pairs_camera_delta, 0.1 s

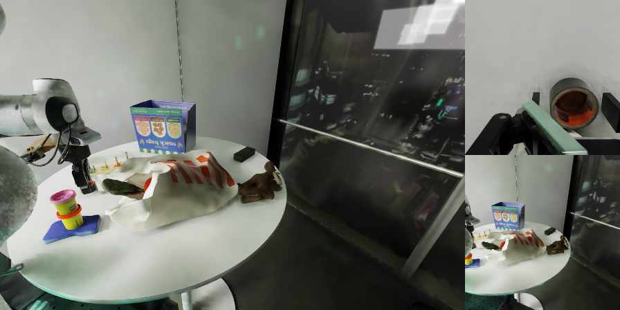R -504 110 674, -3 90 43, -50 -39 77, 66. Camera 426, 4 -90 -43

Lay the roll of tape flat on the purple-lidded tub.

position x=+0 y=+0 z=+0 rotation rx=-0.1 ry=+0.0 rz=+0.0 grip=-40
